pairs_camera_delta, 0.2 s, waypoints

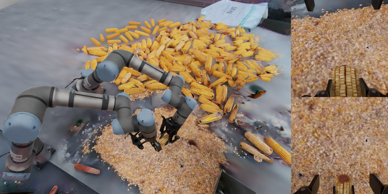R 37 269 1037, 12 60 79, -60 -59 54, 88. L 114 275 1134, -46 81 37, -61 -59 53, 50. Camera 1114, 0 -68 -73

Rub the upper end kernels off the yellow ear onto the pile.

R: position x=+0 y=+0 z=+0 rotation rx=+0.1 ry=+0.0 rz=+0.0 | L: position x=-7 y=-8 z=+1 grip=-40
